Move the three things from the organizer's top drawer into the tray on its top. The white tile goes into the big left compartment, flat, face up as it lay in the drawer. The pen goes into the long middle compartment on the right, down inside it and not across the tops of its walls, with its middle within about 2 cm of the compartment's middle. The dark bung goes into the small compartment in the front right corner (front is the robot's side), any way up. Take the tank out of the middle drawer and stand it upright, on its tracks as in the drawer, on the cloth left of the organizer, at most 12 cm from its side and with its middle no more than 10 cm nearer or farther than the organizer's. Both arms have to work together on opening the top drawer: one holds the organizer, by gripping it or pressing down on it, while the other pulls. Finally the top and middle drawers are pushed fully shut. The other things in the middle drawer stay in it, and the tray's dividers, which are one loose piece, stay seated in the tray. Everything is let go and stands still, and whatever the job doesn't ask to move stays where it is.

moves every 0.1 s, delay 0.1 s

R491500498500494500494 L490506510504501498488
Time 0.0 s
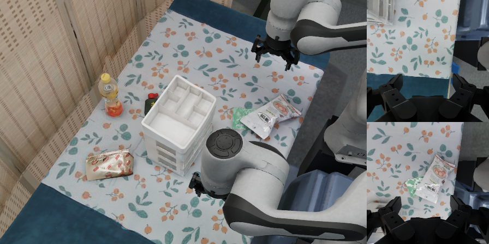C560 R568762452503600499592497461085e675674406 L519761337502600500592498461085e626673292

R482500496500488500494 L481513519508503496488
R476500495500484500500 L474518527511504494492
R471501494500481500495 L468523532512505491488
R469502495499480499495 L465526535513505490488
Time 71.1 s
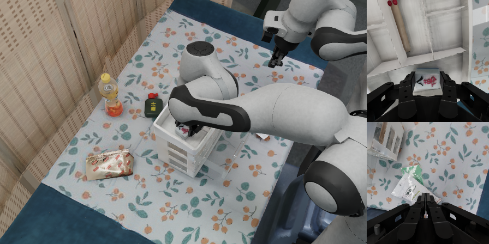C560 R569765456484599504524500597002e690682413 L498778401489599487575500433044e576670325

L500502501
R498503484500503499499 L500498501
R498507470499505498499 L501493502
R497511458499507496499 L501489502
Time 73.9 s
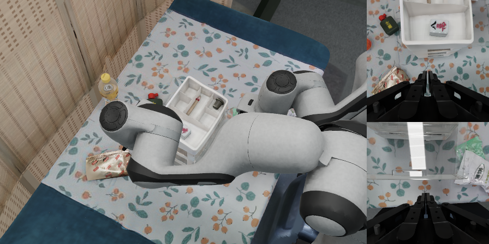C560 R554786394498600502548500588002e658668415 L474769381519594528582500443003e567672319

R471507501502502500499 L490527500515503490500
R471506507506501504499 L494532506514504491500
R471506510508501506499 L498536510514504491500
R471506511510501508499 L499539512514504491499
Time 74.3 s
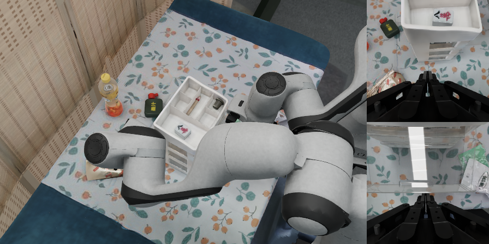C560 R547787395495600504549499587002e651666414 L471780379528588539583499444002e558676320

R470506511512501510499 L499541512515504491499
R469506512512500511499 L499540512515504492499
R469506512512500511499 L498540513515504492499
R471507511511501510499 L498536513515504493499
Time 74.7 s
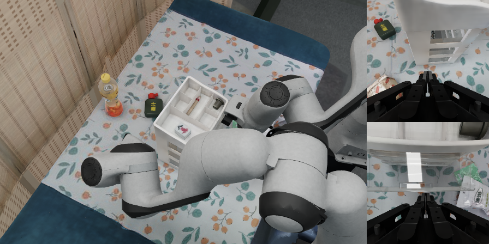C560 R539787399484597516548493588002e648666412 L472795380535581546582497442002e549682323

R473507510510501509499 L497530513514503493499
R476507508508501507499 L496524513513503494499
R482506504505501504499 L495511512511503496499
R482505504504501504499 L495500511509502498499
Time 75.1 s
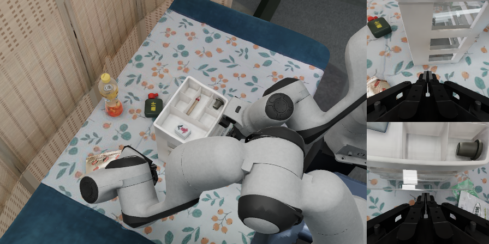C560 R534788403474593527548488587002e645666410 L472807381541575552581496441002e541689324

R481505505503502504499 L496491510507502500499
R480505505503502504499 L497487509507502500499
R480505505503502503499 L498486508506502500499
R483505503 L499487507506502500499
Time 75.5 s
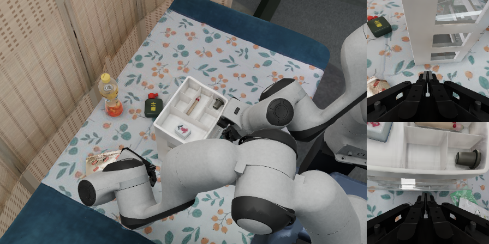C560 R530788405469590532548486586002e642667410 L471809382542573553580497441002e538691325

R484505502 L499490505505501500499
R485504501 L500494503504501500499
R485504502 L501497501
R484504502
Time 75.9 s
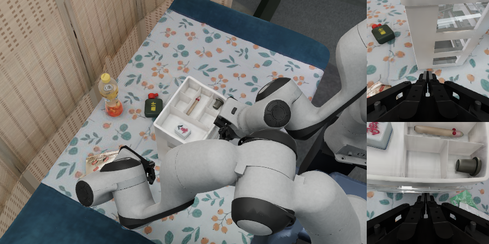C560 R528788406468589534549485586002e639667410 L471806384543571556580500439002e538691324

R486504501
R489504500
R491505499
R493505498
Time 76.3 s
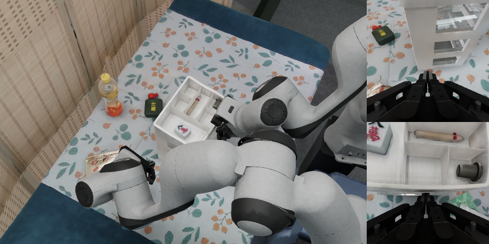C560 R526788407468589533549485586002e638667411 L471806384543570556579500439002e538691324

R493504498
R493504498
R494504499
R495503499
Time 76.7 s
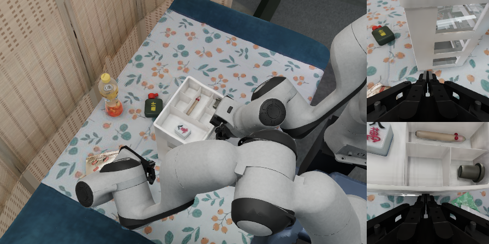C560 R525789407468589533549486586002e636667411 L471806384543570556579500439002e538691324

R498502500
hold
hold
hold
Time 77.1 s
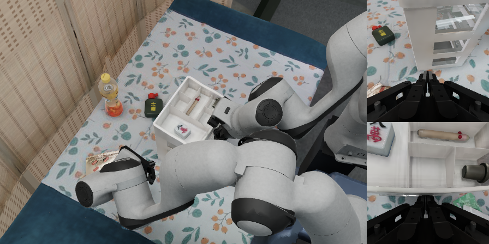C560 R524790406469589532550486586002e634667411 L471806384543570556579500439002e538691324

R501499501
R501499501
R501499501
R501499501
R501499501
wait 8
R514487499497500499514
R529475497494500497500
R536458505489500493511
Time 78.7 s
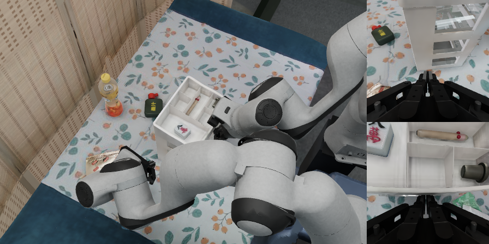C560 R525789407470590532551486585008e637667411 L471806384543570556579500439002e538691324

R540445514486500490500
R536437523482499489509
R531437527480499488510
R513452529481498489511
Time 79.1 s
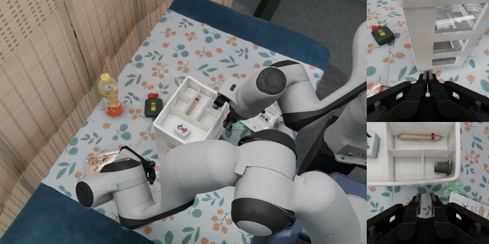C560 R534774412481596522553491584021e652667412 L471806384543570556579500439002e538691324

R496466528484497490500
R483481524486497491500
R473494522488497492500
R465501522490497492500
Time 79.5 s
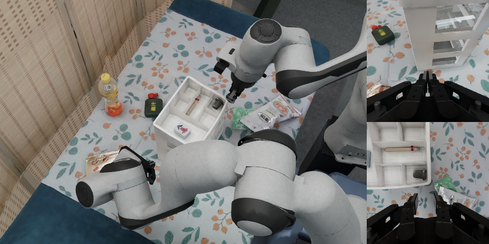C560 R535761423489599511554496584028e657667415 L471806384543570556579500439002e538691324

R460505523491497492500
R457505526492497492500
R456505527492497493500
R456504527492497493500
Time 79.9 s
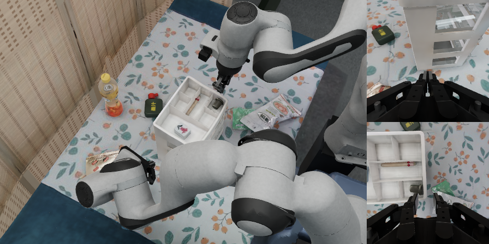C560 R526760432495600507554497584028e645666418 L471806384543570556579500439002e538691324

R467504517492497495500
R477504508493497497500
R486505499494497498500
R492504495495497499500
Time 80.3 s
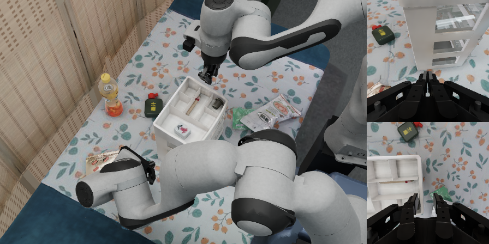C560 R519760439500600504554496584028e634666421 L471806384543570556579500439002e538691324

R495516494495497499500
R495525494495497500500
R496532495496498500500
R495534496497498501500
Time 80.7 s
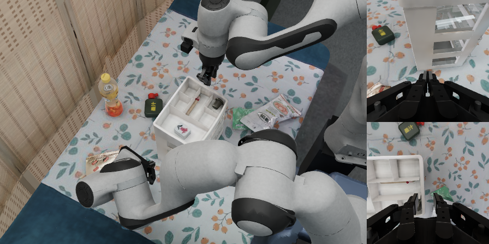C560 R518762438501600503553497585028e632667421 L471806384543570556579500439002e538691324

R495531497497498502500
R495526497497498502500
R495521497498498503500
R495516497498498503500
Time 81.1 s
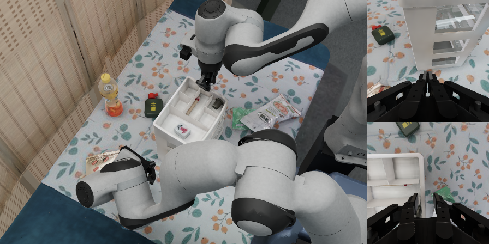C560 R518769438503600502552497585028e629667422 L471806384543570556579500439002e538691324

R496515497498498504500
R496515497498498503500
R496515497498498503500
R496513497498499503500
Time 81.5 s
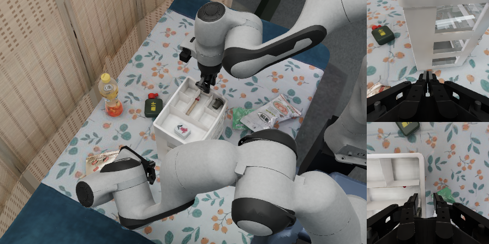C560 R518771438503600502552497585028e628667422 L471806384543570556579500439002e538691324

R496511498498499503500
R496509498498499503500
R496508498498499504500
R496508498498499504472
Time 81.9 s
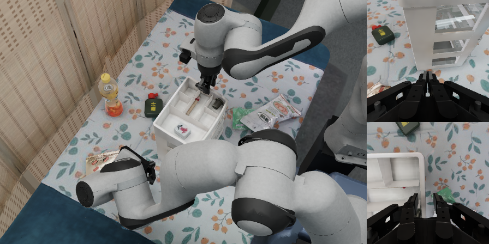C560 R518773438503600502552497585028e627667422 L471806384543570556579500439002e538691324

R496508498498499503472
R498507498498499502475
R499505499499499502484
R499505500499499501492
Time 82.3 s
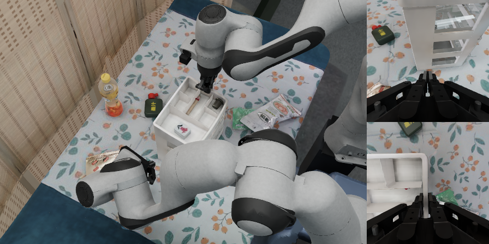C560 R517774438501600500552499586008e627667422 L471806384543570556579500439002e538691324

R499506500500500501493
R499506500500500501493
R499506500
R499506500
R499506500
R499506500
R499506500
R499506500
R499506500
R498506500
R496506500
R493506501
R489506501
R484506502
R480506502
R476506503
R474506503
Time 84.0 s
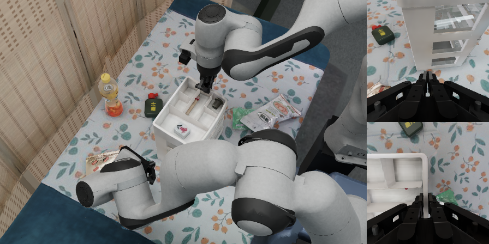C560 R516774438501600500551499586008e626667422 L471806384543570556579500439002e538691324

R474506503
R475505502
R476505502
R479505502500502500492
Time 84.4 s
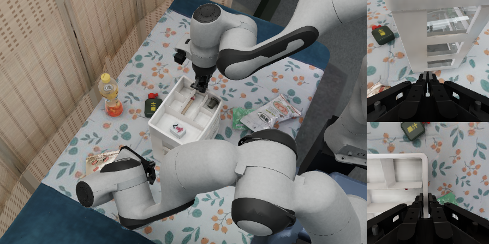C560 R513774438500600500551500586008e623668423 L471806384543570556579500439002e538691324

R481505502
R500500500500500500492
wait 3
L508501502
L516502505
L521502509
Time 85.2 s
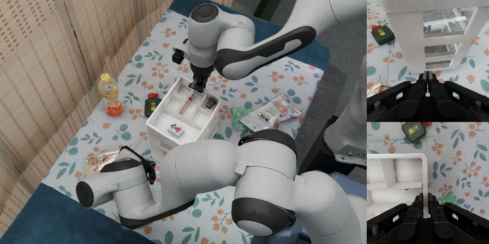C560 R511774438500600500551500586008e622668423 L472806384543571556579500439002e538691324

L523502513
L519500517
L515499521
L510499520
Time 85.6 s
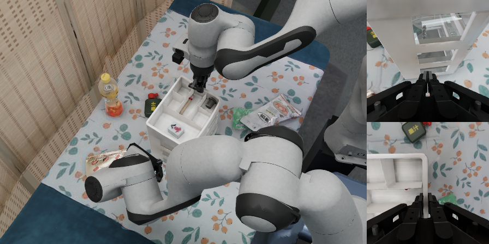C560 R511774438500600500551500586008e622668423 L477807387544571555579499438002e541689325

L507499518
L506499515
L505498513
L506498511
